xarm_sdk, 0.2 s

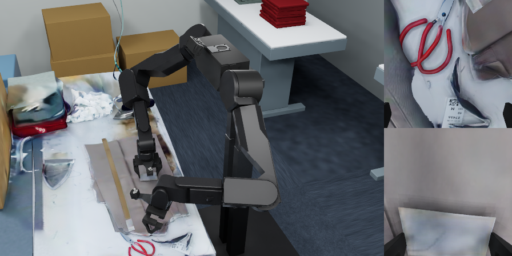R 403 -63 22, 0 0 -100, 99 -14 0, 73. L 469 309 136, 19 -14 -97, -57 -82 1, 99. Base. Camera 694 1308 1219, -28 -78 -56, -94 34 0
right.set_servo_cartesian([402.5, -63.4, 22.4, 179.7, 0.2, 82.1])
right.set_gripper_position(622)
left.set_servo_cartesian([469.0, 309.2, 135.8, 179.7, -13.9, -34.5])
left.set_gripper_position(844)
base.move(0.0, 0.0, 0.0)

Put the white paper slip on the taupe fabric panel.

right.set_gripper_position(600)
left.set_servo_cartesian([469.0, 309.2, 135.7, 179.7, -13.9, -34.5])
left.set_gripper_position(824)
